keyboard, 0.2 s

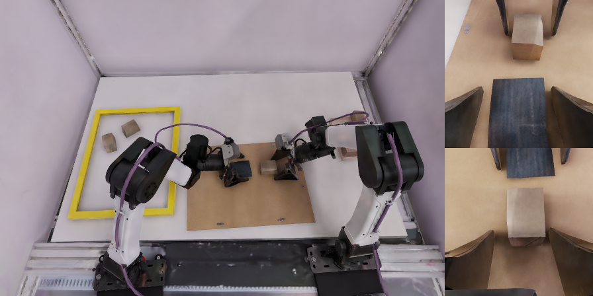R 161 834 411, -87 48 -9, -9 2 100, 68. L 52 836 418, 96 24 12, 12 1 -99, 85. Camera 856, -2 86 51, 100 3 0

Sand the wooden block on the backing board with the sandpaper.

R> w1 x1 L> x1
